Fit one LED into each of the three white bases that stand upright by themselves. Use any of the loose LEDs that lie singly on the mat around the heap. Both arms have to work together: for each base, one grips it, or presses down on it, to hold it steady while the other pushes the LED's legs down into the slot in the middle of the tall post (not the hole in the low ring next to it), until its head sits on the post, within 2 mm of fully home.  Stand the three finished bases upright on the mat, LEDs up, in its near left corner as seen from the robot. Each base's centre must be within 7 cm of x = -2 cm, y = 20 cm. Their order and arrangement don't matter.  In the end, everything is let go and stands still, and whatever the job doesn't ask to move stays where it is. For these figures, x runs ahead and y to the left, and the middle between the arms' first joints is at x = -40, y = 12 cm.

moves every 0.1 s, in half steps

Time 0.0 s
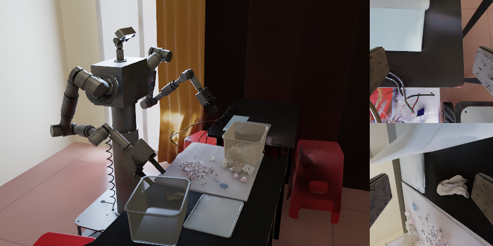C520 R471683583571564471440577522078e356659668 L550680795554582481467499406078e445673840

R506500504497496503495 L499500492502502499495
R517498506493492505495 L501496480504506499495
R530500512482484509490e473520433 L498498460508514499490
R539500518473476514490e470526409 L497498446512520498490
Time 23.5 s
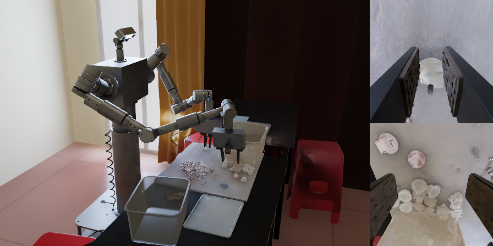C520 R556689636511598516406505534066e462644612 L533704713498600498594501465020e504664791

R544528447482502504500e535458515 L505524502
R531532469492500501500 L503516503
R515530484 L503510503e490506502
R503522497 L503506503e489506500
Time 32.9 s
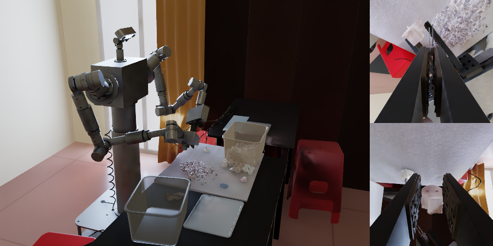C520 R508694693533566567408506540020e399675653 L509679695475572436562461432003e476675798

R466502536506502500500 L480462510517432562500e482502492
R477502524e475508473 L480462514522434560500
R491500510e490514450 L476494492515456541500
R496504500 L471524468506476523500e481502507
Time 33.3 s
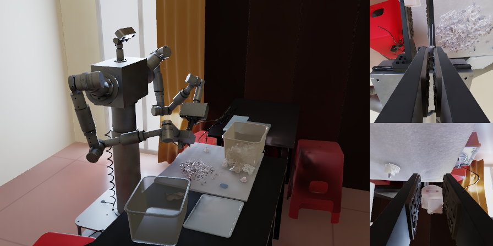C520 R504694698533565569408505540020e394676650 L504675694475571434592496461003e471675794

L480534475504490511500e507506531
Re501506470 L492532490
Re502508461 L499520498
L501512502e529502538
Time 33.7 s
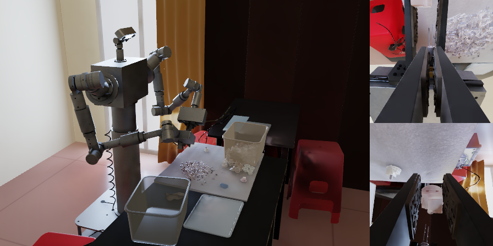C520 R504694697533565568408505540020e394677646 L502681691475571434593500464003e472676799

L501506504e542502544
L503506507
Re502506471 L503502501
Re501504474 L500500500e507500508
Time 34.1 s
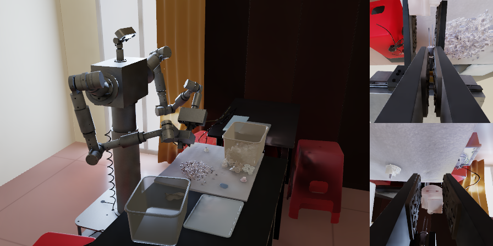C520 R504694697533565568409505540020e394677644 L503682692475572435593499464003e477676803

Le507500508
hold
hold
hold
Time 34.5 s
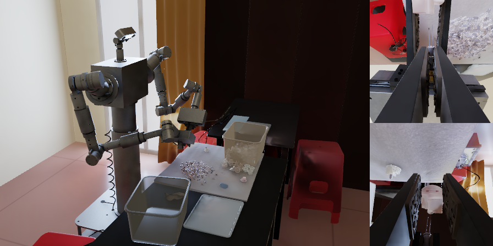C520 R504694697533565568408505540020e394677643 L502682692475572435593500463003e477676804

hold
hold
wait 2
L497496499
L497492497
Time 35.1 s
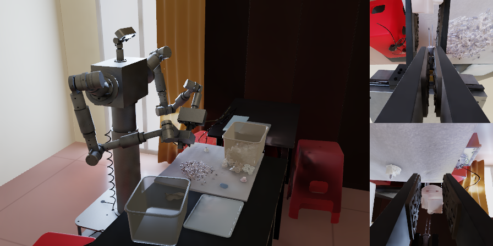C520 R504694697534565568408505540020e394677643 L502681692475571435593500464003e478676804

L500496500
L501502504e519498523
L501504504e519498523
L501502504
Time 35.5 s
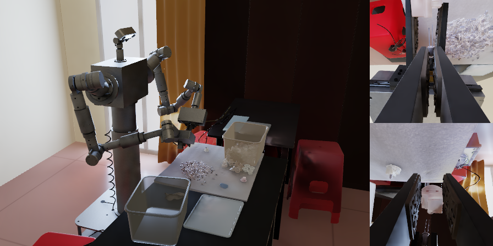C520 R504694697534565568408505540020e394677643 L503681693475572435593500464003e480676806

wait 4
L499500496
L495502493
L497504499
L501504504
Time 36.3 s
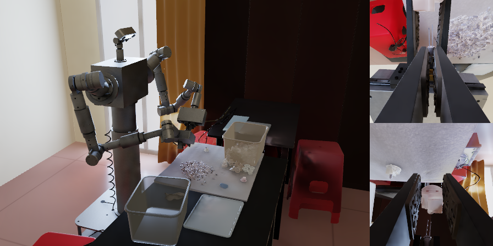C520 R504694697534565568408505540020e394677643 L502681692475572435593499464003e480676806

L503502503e509500512
Le508500510
hold
hold
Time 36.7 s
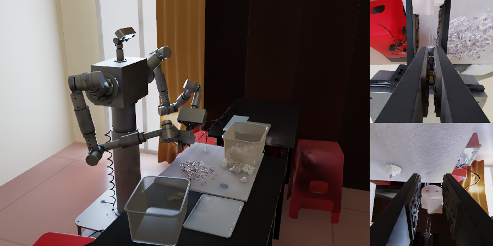C520 R504694697534565568408505540020e394677643 L502682692475571435593499464003e481676807

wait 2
L501500504
L501500504
L501502504
L503504503
L504506505
L503508507
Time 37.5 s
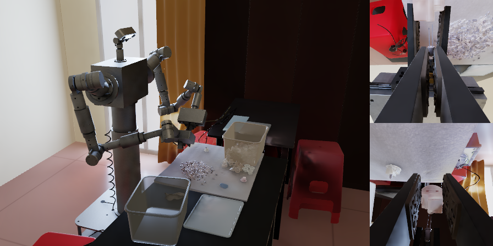C520 R504694697534565568408505540020e394677643 L502682693475571435593499463003e481676808

L503508507
L503506507
L501502504e505500513
Le506500511
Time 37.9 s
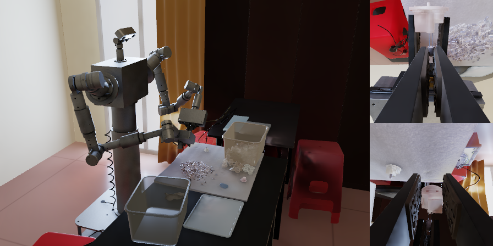C520 R504694697534565568408505540020e394677643 L503683695475571435593500464003e481676810

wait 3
L501502502
L501502504
L501504504
L502506506
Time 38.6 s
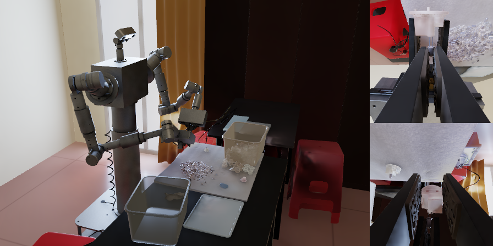C520 R504694697534565569408505540020e394677643 L503684695475571435593500464003e481676811

L503508507
L503510509
L503508509
L503508507
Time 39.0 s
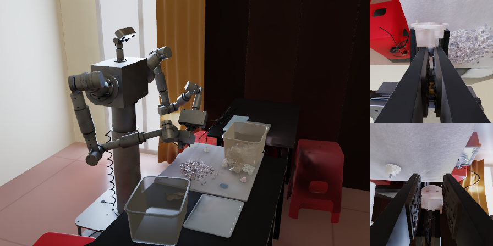C520 R504694697534565569408505540020e394677643 L504685696475571434593500463003e480676812

L502506506
L501504504
hold
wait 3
L501500502500500500514
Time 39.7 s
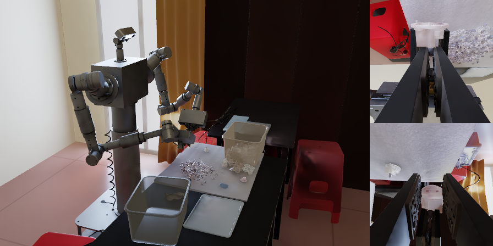C520 R504694698533565569408505540020e394677643 L504685697475571434593499463007e480676813

L501500502500500500514
L500500500500500500506
hold
hold
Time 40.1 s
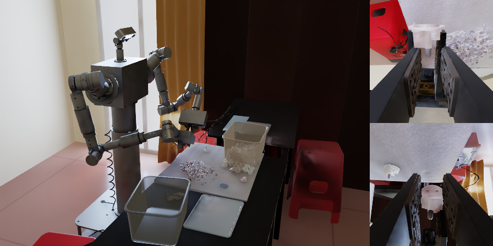C520 R504694698533565569408505540020e394677642 L504686697475571434593499464017e480676813

hold
L499498498
L499498496
L500490500
L501484504
Re502502482 L505470513
Re501504478 L510456522
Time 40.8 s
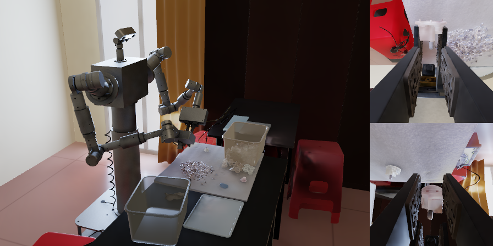C520 R504694697533565568409505540020e395677641 L505682699475571435593500464017e482676813

R507500502494500502500 L518456542
R515500505487500505500 L525458561
R525500510470500511500 L529470572
R531500510457500516500 L530482576e492502531
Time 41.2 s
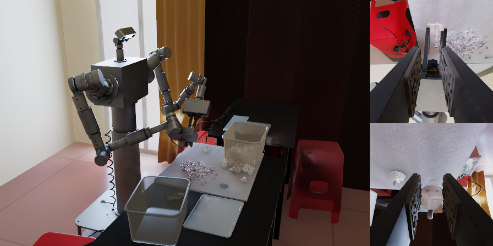C520 R508694698529577557408505540020e407676641 L510674712475571435593499463017e485675818

R543498512440496522500 L525490567e486504526
R547504512425496528500 L520492554
R548520514426496525500 L513496536
R547540510433496525500 L510498522
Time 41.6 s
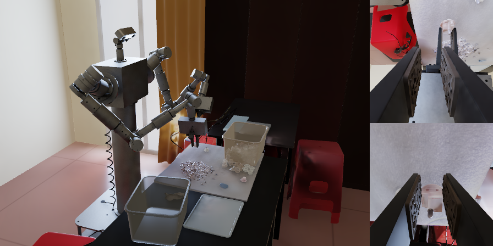C520 R516699701508599512406504535020e438664646 L514672722475571434593499464017e484675822

R527542505461498515500 L503498509
R513532501490500502500
R505526496
R504516494
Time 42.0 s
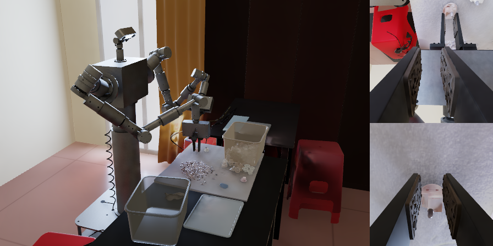C520 R517705702504600502406503533020e445659651 L514672723475571434593499464017e484675823

R505508496
R505506496
R505504496e507500485
R505502496e507500485
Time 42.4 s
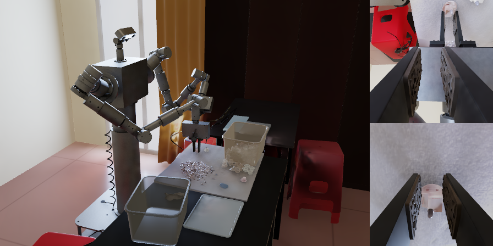C520 R517706702504600501406503533020e445659650 L514672723475571434593499464017e484675823

R506500493
R504500494
R505500496
R503500497
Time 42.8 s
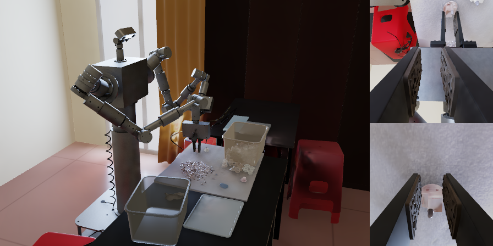C520 R518706702504600501406503534020e446659649 L514672723475571434593499464017e484675823

hold
hold
hold
hold
R500500500500500500514
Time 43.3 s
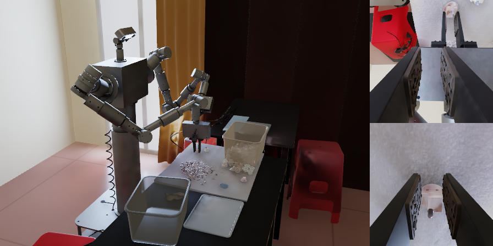C520 R518706702504600501406504534024e446659649 L514672723475571434593499464017e484675823

R500500500500500500513
R500500500500500500505
hold
hold
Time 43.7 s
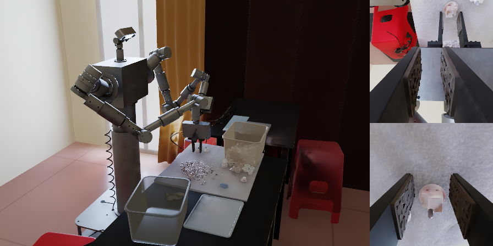C520 R518706702504600501406504534033e446659649 L514672723475571434593499464017e484675823

hold
L502502495498504494520
L505502490496510489520
R500490500 L506506481494520479505
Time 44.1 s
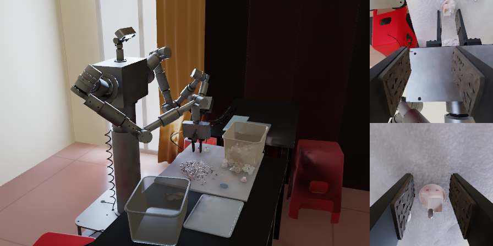C520 R518706701504600501406504534033e446659649 L514673722476571434591492458037e485675823

R500482500 L509508471493530469500
R502462499 L510508464492544456500
R501444497 L513510459489554447500
R509440473499482498513 L514510456488562438500
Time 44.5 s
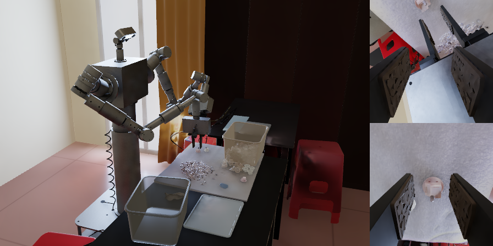C520 R518698700504600501405504531038e449657648 L516675714478574437562460432037e494672823

R517442447499464498513 L514510458488568434500
R525456424497444497500 L513508459488570434500e553476493
R527470417494426496500 L513508461490572433500e550474492
R528482415492420496500 L511508462490574433500
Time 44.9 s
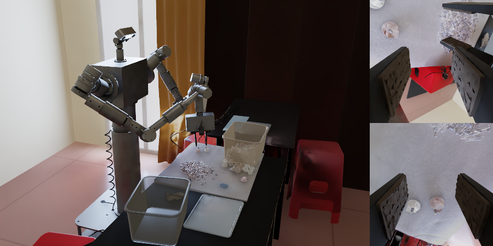C520 R523690685506600501401506484046e454654635 L519677705484578440492438422037e506666822

R527488417492418496500e510494436 L513508465493574434500
R528492426494418496500e507494444 L512508468494572438500
R529494429493416498500 L513508465494574438500
R535496434492414496500 L511508466497576439500
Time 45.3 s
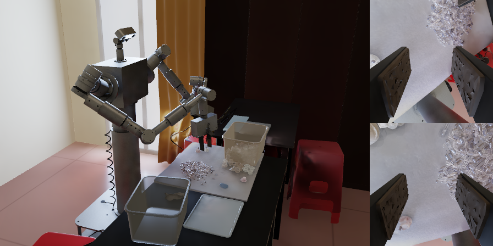C520 R529688671508600501433506426046e457652622 L521679698489582444426455449037e518658821

R536498437492414496500 L512506468499576439500e546462474
R541498438490414497500e511480455 L513504465499578439500e543460471
R544498441490414495500e508480465 L511506466499578441500
R544502445490414497500 L511506466502580442500
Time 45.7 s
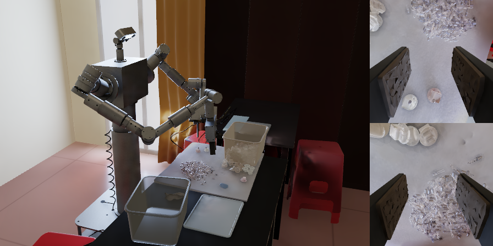C520 R538688658510599501494501400046e460647611 L523681691495585448400497505037e528649815

R547504444490414497500 L512506468504580441500
R551504447490414495500 L513504465504582443500
R553504448488414496500e513476482 L513506465505582445500
R557504447488416496500e514478493 L513504465506582447500e525456459
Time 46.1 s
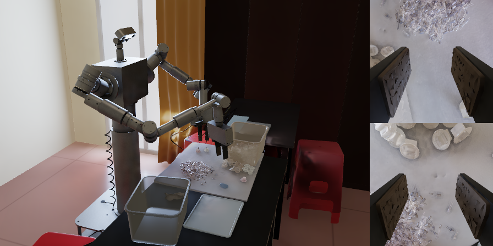C520 R547689649512599500551494414046e463641605 L525682685499588452423531556037e536638809

R558508451489418498500 L511506466508582446500e520460456
R560510448489420498500 L510506464509582450500
R565508444488420496500 L511506462511584449500
R561512447490432495500e517480517 L511504462512582451500
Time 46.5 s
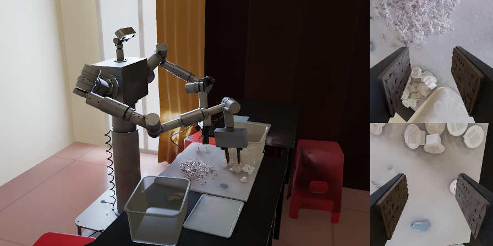C520 R561691636515599500594486468046e467634603 L528684677506590457497543590037e540627798

R560516450490442497500e514500555 L511506460512584451500
R544530464494462500500 L514506456514584452500e501460444
R530540478498482501500 L514508456517584453500e495464440
R515534490500492500500 L511508449517586455500
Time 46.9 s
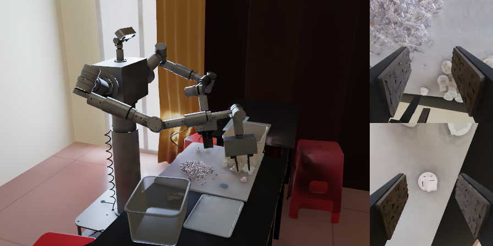C520 R570697628516599500598484492046e469634613 L532687668512592462565522572037e541618786

R503526501 L514508446518586457500
R501512502 L520514422514562469500
L526520403509538479500
L521524396503520490500
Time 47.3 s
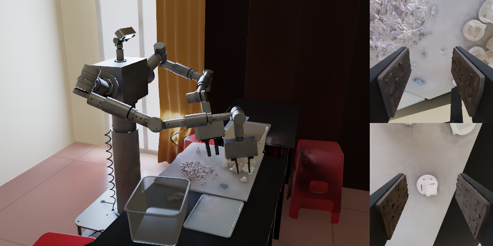C520 R570700628516599500598484492046e469634614 L537691651515592464591500540037e534612769

L521528396e423510403
L515536420
Re498506511 L504540443
Re499506513 L502534471
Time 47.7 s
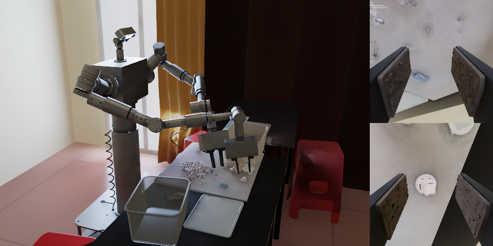C520 R571699628516599500598484493046e469634615 L541697637515592464592500539037e521614754

L497526491
L495514498
L500504500
hold
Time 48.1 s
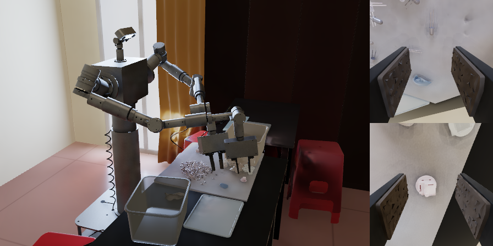C520 R571699628516599500598484493046e469635616 L540700636515592464592500539037e519615752

hold
hold
hold
R499508498500502500495 L500508500500500500495
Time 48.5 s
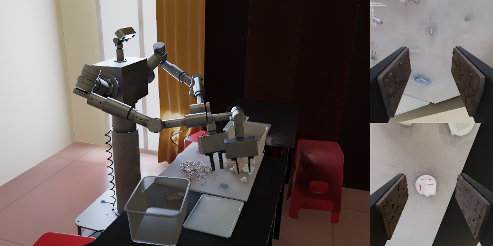C520 R571699628516599500598484493046e469635616 L540700636515592464592500539037e519615752

R499516498497502499495 L500514500500502500495
R499524498497504499495 L500524500500502500490
R499532498497504499500 L500528500500502500490
R500526500 L500526500500502500491
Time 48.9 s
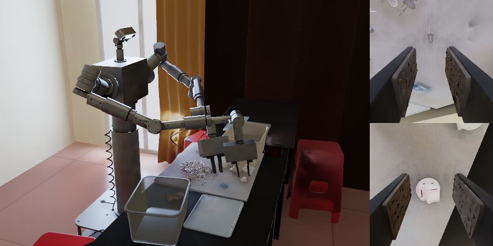C520 R570704628517599499598483491040e468636617 L541704635515592463593500538025e517617752

R500522500 L500522500500500500493
R500512500 L500512500
R500506500 L498506501
hold
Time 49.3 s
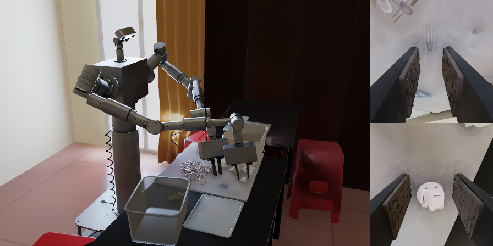C520 R570707628517599498598483490040e468637617 L541707635515592464593500538020e516619751

Re497504510
Re497504510
hold
hold
